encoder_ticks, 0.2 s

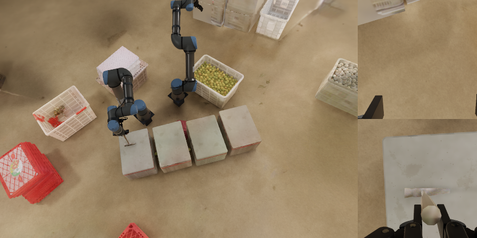R joints -125 -77 -96 -107 87 -181, 267 -479 507, -19 3 -98, 37 93 -4, 17. L joints 41 -126 -34 -87 70 41, -530 865 610, -9 49 -87, 99 15 -1, 87. Camera 1175 -363 2165, -41 19 -89, 54 84 -7
626,1170,951,826,3040,-6,17,2517,611,1659,1058,2844,2516,87

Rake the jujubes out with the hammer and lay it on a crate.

645,1163,946,865,3062,137,0,2517,611,1659,1058,2844,2516,87
